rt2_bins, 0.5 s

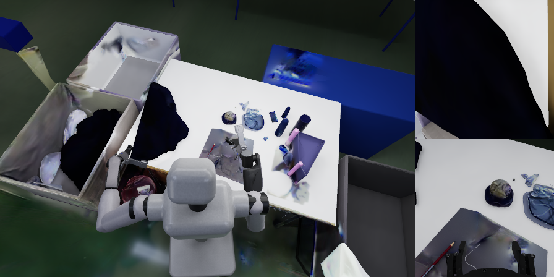R 466 -219 169, 80 13 -59, 14 -99 -2, 70. L 484 447 24, 72 -3 -70, -63 39 -67, 0. Camera -184 -16 1363, 48 -3 -88, -4 -100 2

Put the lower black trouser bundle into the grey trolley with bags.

0 128 128 128 128 128 128 0 128 128 128 128 128 128 253
